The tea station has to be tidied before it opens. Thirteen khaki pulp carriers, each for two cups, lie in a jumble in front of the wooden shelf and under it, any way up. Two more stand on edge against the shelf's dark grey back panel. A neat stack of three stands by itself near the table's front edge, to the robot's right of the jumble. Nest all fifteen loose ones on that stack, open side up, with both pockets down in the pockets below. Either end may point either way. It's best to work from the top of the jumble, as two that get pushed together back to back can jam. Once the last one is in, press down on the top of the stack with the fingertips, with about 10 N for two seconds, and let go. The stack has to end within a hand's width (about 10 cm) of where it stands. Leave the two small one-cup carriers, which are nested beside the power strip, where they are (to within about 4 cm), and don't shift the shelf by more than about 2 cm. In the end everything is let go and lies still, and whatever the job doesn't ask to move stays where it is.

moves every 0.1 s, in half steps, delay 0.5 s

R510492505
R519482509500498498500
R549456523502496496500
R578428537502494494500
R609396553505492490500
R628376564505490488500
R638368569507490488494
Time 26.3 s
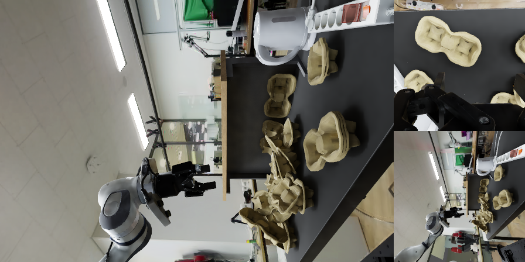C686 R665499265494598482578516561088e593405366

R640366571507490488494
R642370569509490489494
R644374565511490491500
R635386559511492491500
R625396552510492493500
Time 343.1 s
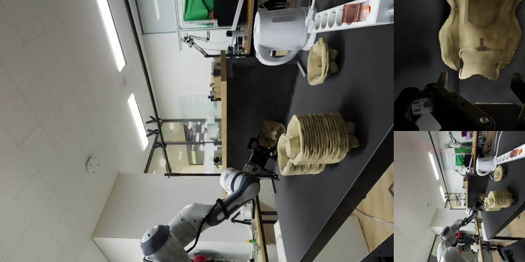C686 R773561224517547413532414460082e689458332

R520514495496494498500
R520514495496494498500
R518514493496494498500
R518514493496494498500
R518514493496494498460
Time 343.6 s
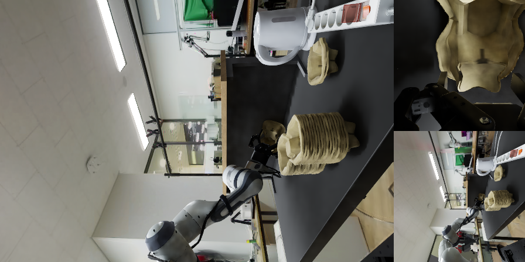C686 R775562222518546413532414461082e689461329

R516514493496496498460
R512512493498496498460
R508508495498498498460
R506508498500498498460
R506508498500498498460
R504508498500498498460
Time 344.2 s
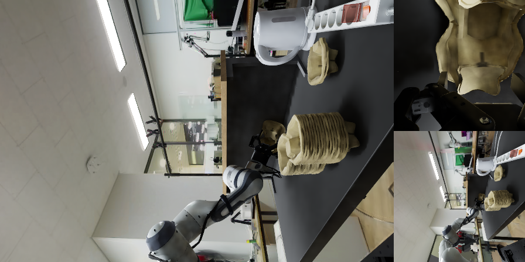C686 R777563222519545413533413462067e689462329

R504508498
R504510498e499504490
R504508498e499504490
R504508498
R504510498
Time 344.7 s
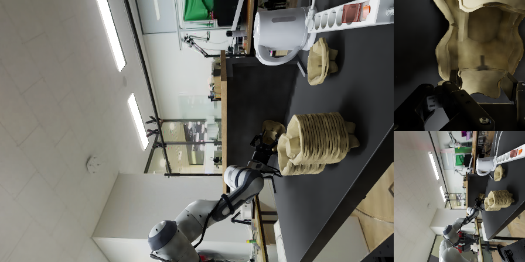C686 R777562222520544412532413463059e690463329

R504510498
R504510498
R504510498
R504508498
R504510498
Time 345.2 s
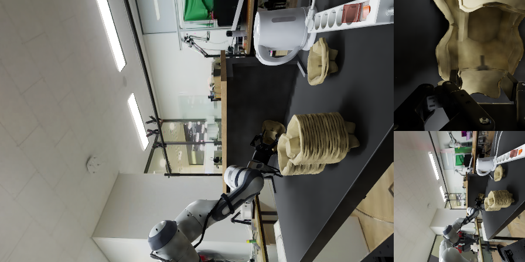C686 R777562222521543412532412464059e690463329

R504510498
R504508498
R504510498
R504510498
R504508498
R504508498
R504510498
R500500502
R498492506
R487464517
R476438531
R463414544
R448394557
R425404577506502502490e454362561
R404424594508504503490e446362567
R380444615508506503490
R364452626506506502490
R353456635504506504490
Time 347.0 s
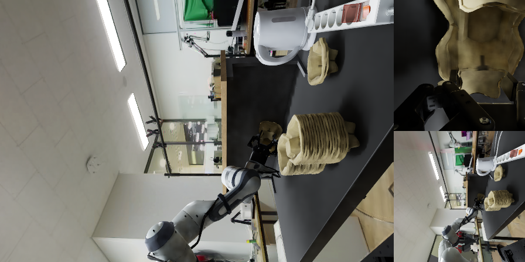C686 R777553224523541412532411467059e687455333

R347456640504506504490
R342456646508510495490
R338456648513514487490e368356534
R338460648526524464490e353356507
R340466648536534444490
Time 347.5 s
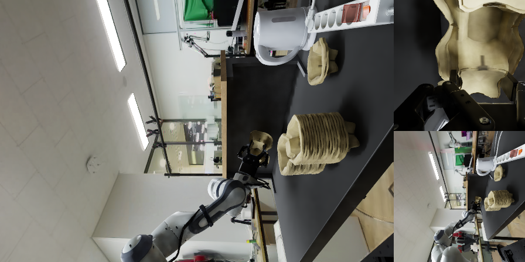C686 R765544241524542412532411466059e679438343

R351474639549546421490
R363480630556554407490
R378488614560562402490
R389494603561566400490
R402498592562570402490
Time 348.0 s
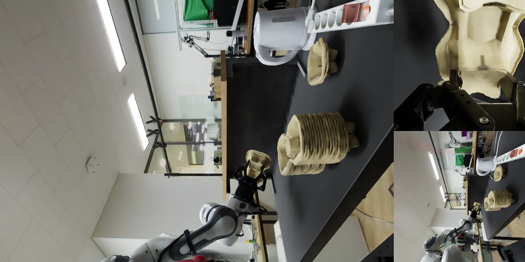C686 R747539262523544413513410458059e666422351

R412504587562574402490
R425510577564576404490
R435514572566578406490
R446520561568580410490
R455522551568582412490
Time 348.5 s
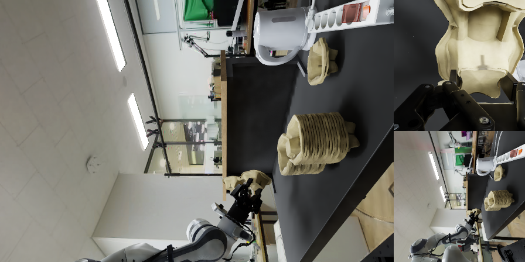C686 R732536279524557421440445442059e647408346

R465526538570586414490
R472528528569588418490
R483530517571592422490
R493532508571594424490
R512536495569598428490
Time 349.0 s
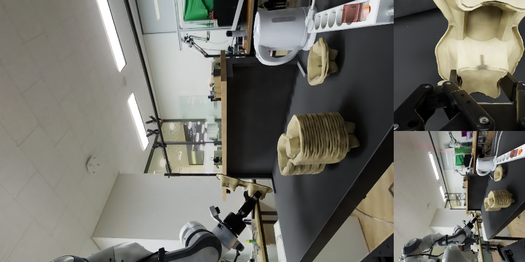C686 R727538287527568432404516478059e638404340

R527542482568600432490e565526488
R542550471568602438490e589540488
R552558463568602442490
R552556465559588454490
R552550471550574463490
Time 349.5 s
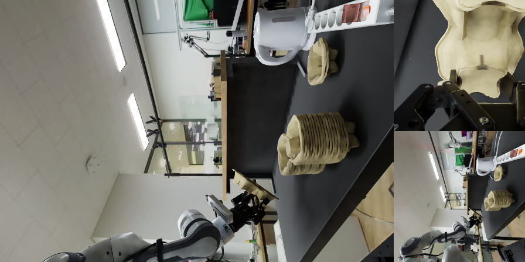C686 R727541287530579447434558549059e640404336

R549544481544564469490
R547536485540560472490
R556536474546570469490
R565538458552578465490
R557544456546568471490
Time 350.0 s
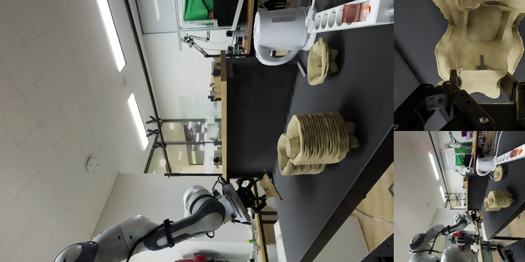C686 R735548277532586459499543590059e652411332

R545552457537554478490
R527562478523532487490
R518570501514516493490
R513566517508508497490
R511558521504504496490
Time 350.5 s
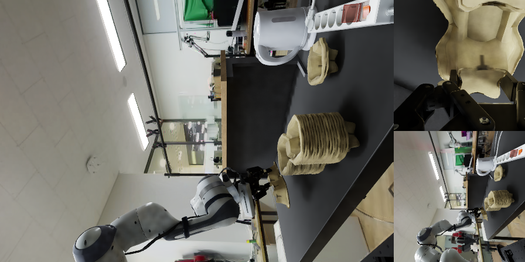C686 R746556269533589469547512587059e661419323

R509538517
R509524515
R507508512
R505498510
R501494510502504498525
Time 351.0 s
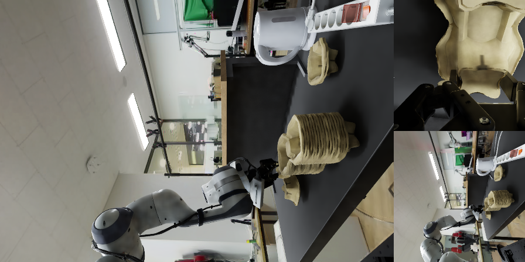C686 R749568264533590474559502581059e667427314

R499496510502504498525
R499496512502504498525
R497498512502502498521
R497498514502502500508
R497498512
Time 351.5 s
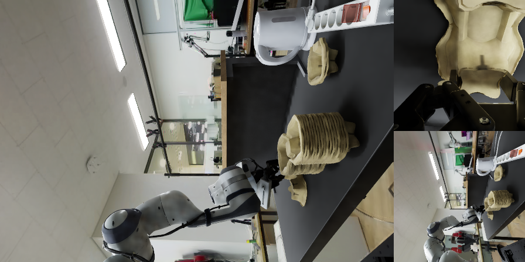C686 R750572265534590473558502581061e671431316

R495498512
R493500512
R491500509
R492498505
R494496502
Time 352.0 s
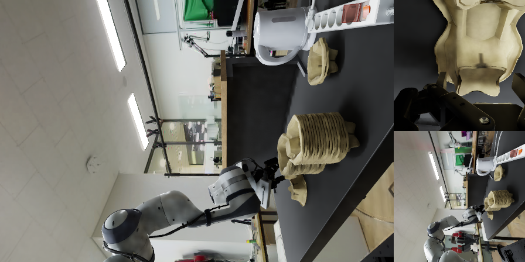C686 R751571265534590473560501580084e671431316

R496494500
R496494500
R498492500
R498492500
R498494500
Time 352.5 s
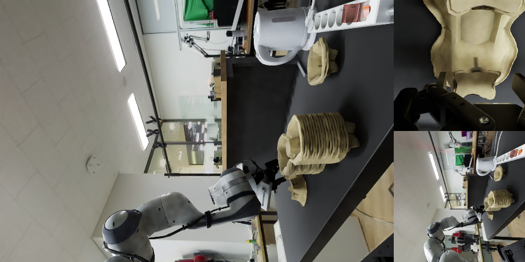C686 R750572266534590474560501580084e671431317

R498496498
hold
hold
hold
hold
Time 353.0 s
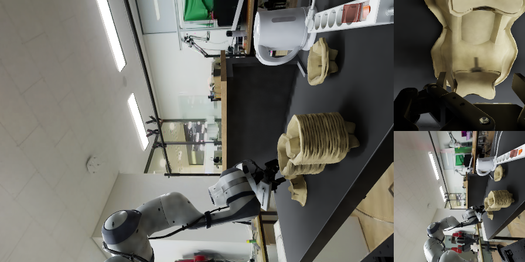C686 R750571266534590474559501580084e671431317

hold
hold
hold
hold
hold
R498490502
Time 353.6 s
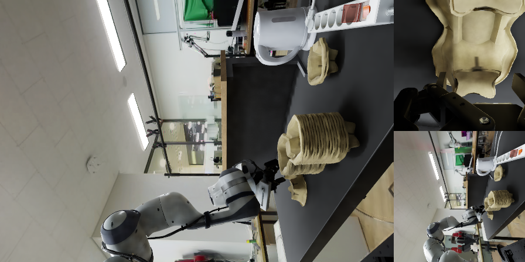C686 R750571266534590474560501580084e671430317

R496480504
R485452511
R475426518
R464406526
R458394529
R464410528502512504500
R472430524502526506500
R492456524501554510500
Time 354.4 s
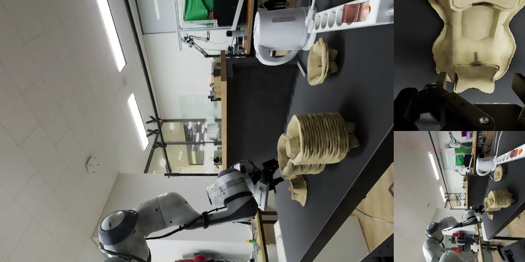C686 R750567267534590473560501580084e667426317

R510476527501578512500
R530486530495598512500
R550486529489608511500
R563484522476612506500
R567488510466614502500
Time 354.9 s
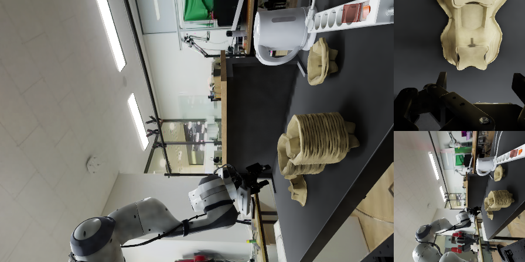C686 R744551270525592469572504569084e656415321

R572498501454612497500
R574506495446610497500
R577510491440598494500
R579512489436588492500
R573514487445564490500
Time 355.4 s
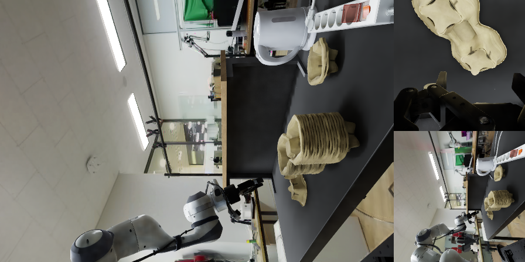C686 R745545277492590457598515515084e660416331

R565512484454544491500
R553510481468526492500
R543506481478514493500
R535502482485508491500
R531500486487506491500
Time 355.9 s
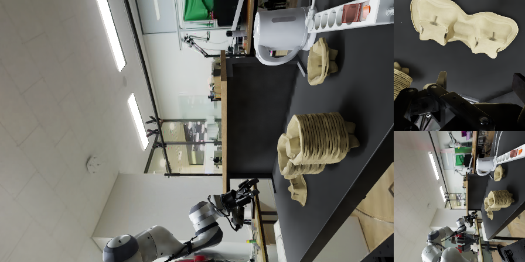C686 R751543281459574446585510449084e675431339

R529502488487504491500
R527504490488504493500
R525506492488502495500
R518508495492500497500
R512506497
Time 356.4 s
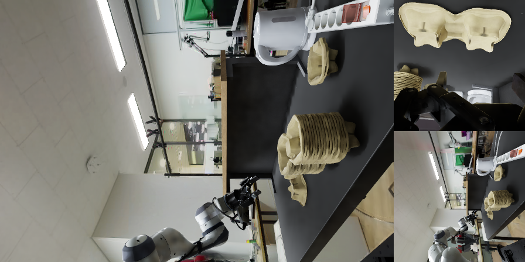C686 R754543279455570444581506442084e682440342

R504502498
hold
R496494498
R496494500
R496496502
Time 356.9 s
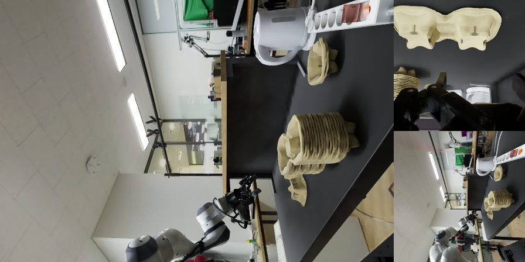C686 R758544278457568441581501441084e683442342

R496498502
R496498502
R496498502
R496498502
R496498502
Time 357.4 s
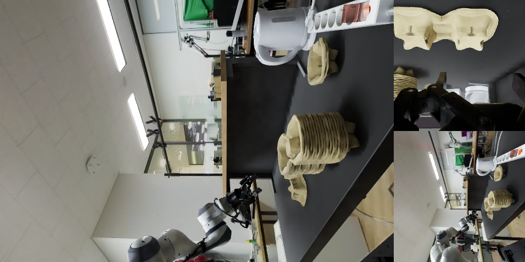C686 R758544278456568441581501441084e683443343

R496498502
R496500502
R496502502
R494504502
R494504502
R496502502
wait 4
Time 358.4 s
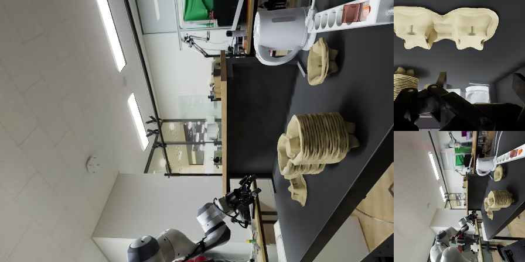C686 R757544278456568441581501441084e683443343

R502502498
R502502498
R500542494494500502500
R497580490488500505500
R486624473481498509500
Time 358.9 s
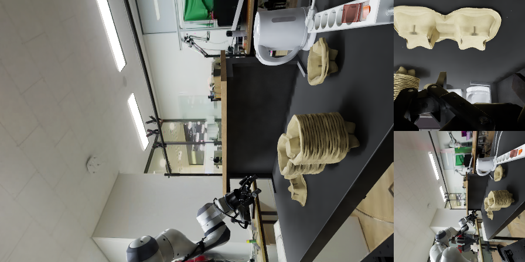C686 R757544279456568442581502441084e684444343

R479656455477498509500
R472640434480498505500
R469606416482498501500
R477560418486498499500
R485528429490498497500
R493508449490498495500
R498504466490496497500
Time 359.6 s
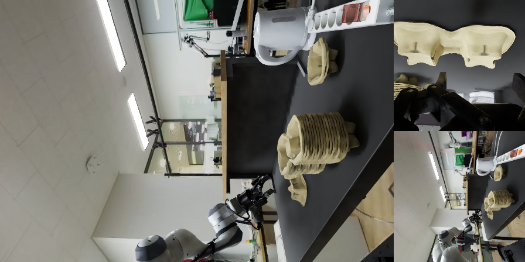C686 R751563276452564440580504441084e686450342

R501502478490496497500
R503500484490496497500
R505496486490496497500
R507494488490496499500
R507492488490496499500
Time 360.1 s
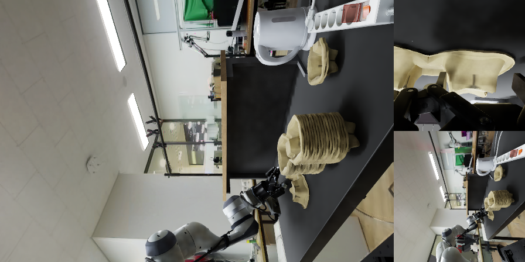C686 R746572266452563440580503440084e689457339

R507492488490496499500
R507492488490496499500
R507492488490496499500
R507492488490496499460
R507494490490496497460
R504496494492498497460
R502500496494498498460
R500502498498500500460
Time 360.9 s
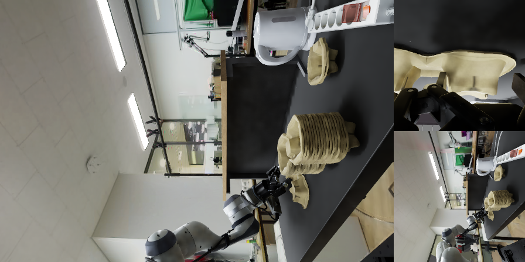C686 R746573265452563439580503440084e689457339

R500502498498500500460
R500504496500500500460
R500504496
R500504498
R500504498
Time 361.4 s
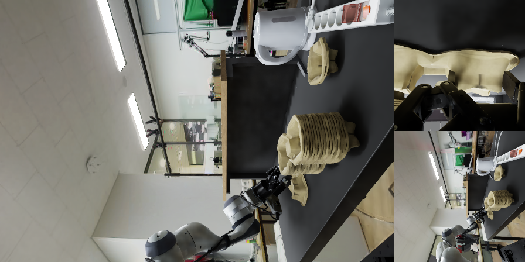C686 R747571265453561436581500441063e689457339

R500504500
R500504500
R500504500
R500504500
R500504500
R500504500
R500504500
R500504500
R500504500
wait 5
R502490500
R502480500
R502446500
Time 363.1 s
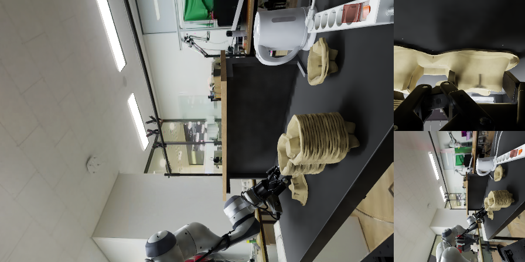C686 R746572264453561436581500441063e688455340

R502414500
R498390502504496506490
R490374507507492512490
R467390512520478533490
R449414515529466552490
R429442515543450575490
R417462517554438592490
R411470516564432602490
R411470514569432605490
R413466512573432605490
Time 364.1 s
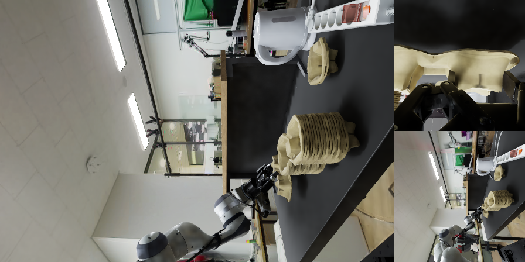C686 R747558262454561435586512450063e686449340

R415462511575434605490
R415460511577436605490
R415458513577436607490
R415460513579438605490
R417460513581440605490e468454464
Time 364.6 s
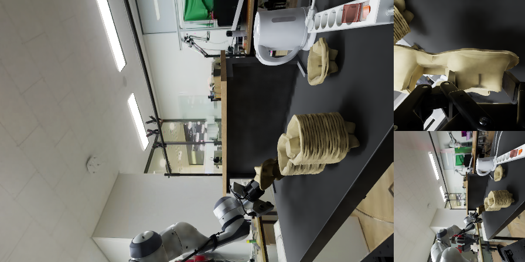C686 R734558263446553435568573503063e684444338

R417460511583444606490e468456462
R417458509585446606490
R421458507584450600490
R425458507580452595490
R439470508565462576490
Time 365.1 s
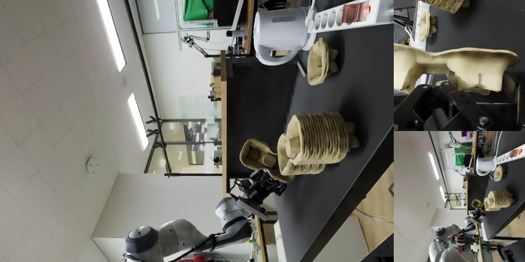C686 R720558264439546435497580560063e681440333

R451482507550472561490
R470500506530482538490
R482518505517490523490
R492526503507494514490
R498532500503496508490
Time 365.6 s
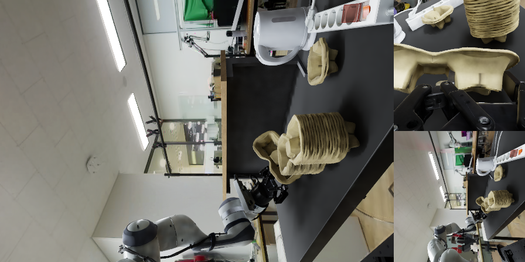C686 R707558264433539437439519577063e680438328

R506524496502498506490
R512514495
R514502495
R514496497
R512494497502500500522
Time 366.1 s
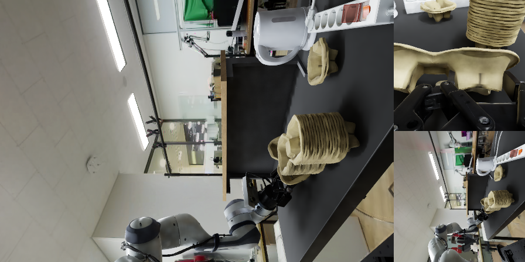C686 R701565266432536437432499573063e681441326

R512496497502500500522
R512496497502500500522
R512496497500500500517
R518488503500500500505
R519480509
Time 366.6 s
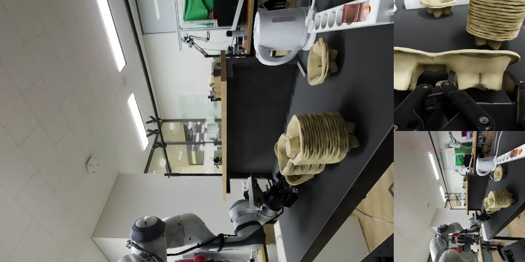C686 R701567266431536437432499573064e682443326

R532464526
R543448541
R553436553
R554430562
R537422548508502493500
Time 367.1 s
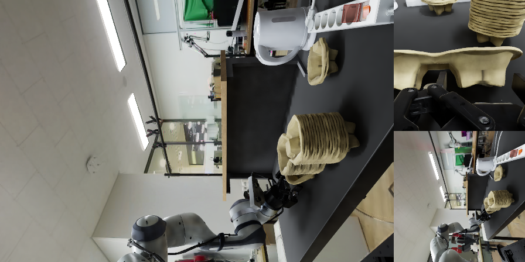C686 R704567266432537437432499573084e682444326

R520418535517504483500
R494402506532504464500
R473392484548502447500
R450390469559502432500
R430388465565502424500
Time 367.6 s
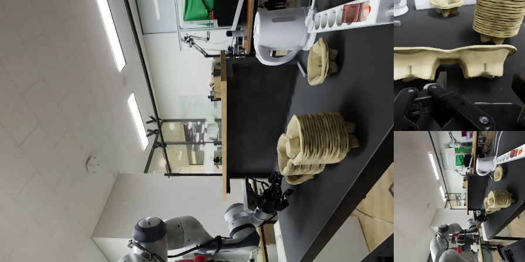C686 R715560272435539435430501571084e679439326

R424404471565500420500
R425424479563500418500
R433454488561500420500
R443476490559500424500
R456490497542500445500
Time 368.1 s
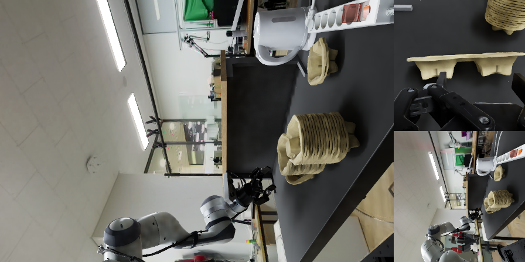C686 R719547265452571448430505571084e664422324

R466502494535500450500
R478510497535500450500
R484510499531500456500
R484508495522502465500
R490504501511502479500
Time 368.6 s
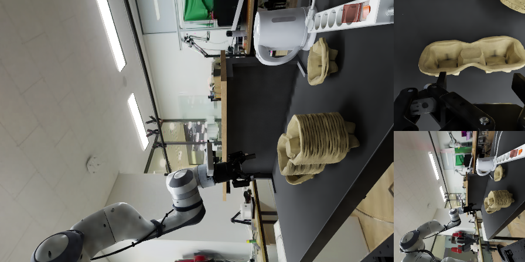C686 R710538256496599484433510574084e636405322

R497502510507502488500
R503500518503502492500
R505500518502502494500
R501500516502504496500
R499500514
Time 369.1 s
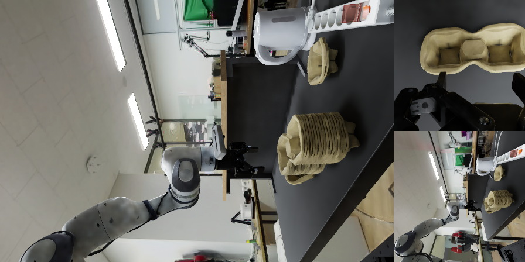C686 R707540253520598502435512575084e631404320

R497500512
R497498510
R498496506
R500492504
R500492504
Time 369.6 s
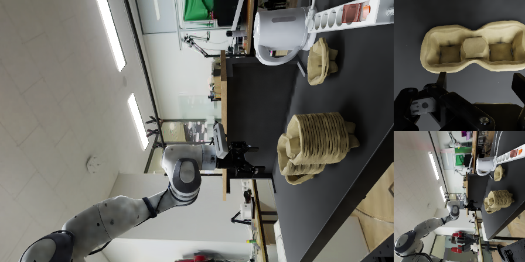C686 R707540254522598503436512576084e631404320

R500492504
R500492504
R500496504
R500498504
hold
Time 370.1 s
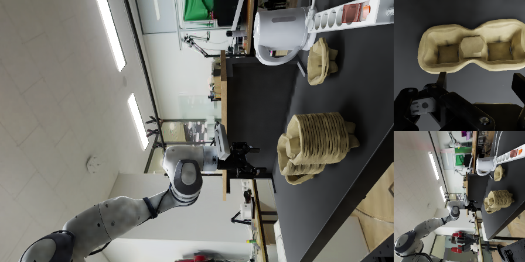C686 R707541254523597503437513576084e631404320

hold
hold
hold
hold
R501536490504492504500
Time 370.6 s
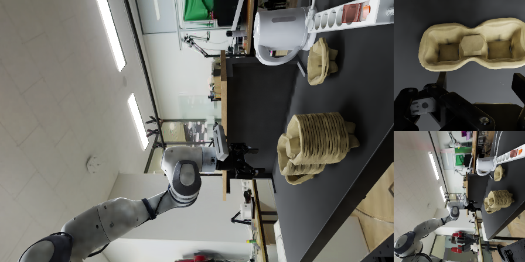C686 R707540255523597503436513576084e631404320

R501572482507486510500
R506614474511480515500
R512644465515476519500
R520636467511482515500
R522620471507488510500
R521600479502492506500
R523584485
R523568489
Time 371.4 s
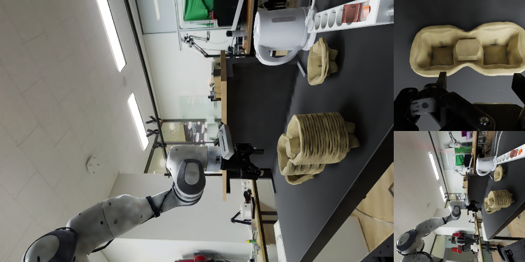C686 R706551255518598508430507572084e636408314

R523560491
R521550489
R519546487
R517538487
R517532487
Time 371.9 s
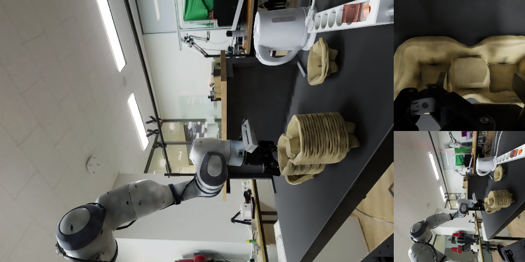C686 R707566254514598511428502570084e646415305

R515524487
R515518487
R515516487
R513516487
R513516489
